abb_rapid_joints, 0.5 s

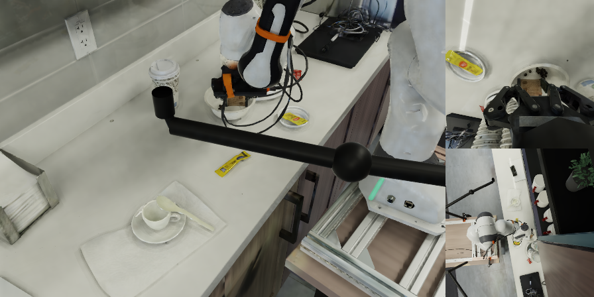R joints 48 18 -43 -149 -13 171 70, 475 5 47, 16 -20 -97, 76 65 -1, 57. Camera -125 732 729, 49 -55 -68, -75 -66 -2
MoveAbsJ [48.5,17.6,-43.3,-149.1,-12.7,171.0,70.2], vmax, fine, tool0;
g_MoveTo 57.0;

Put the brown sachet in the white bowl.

MoveAbsJ [42.9,20.8,-37.5,-146.6,-10.0,172.9,67.4], vmax, fine, tool0;
g_MoveTo 17.0;
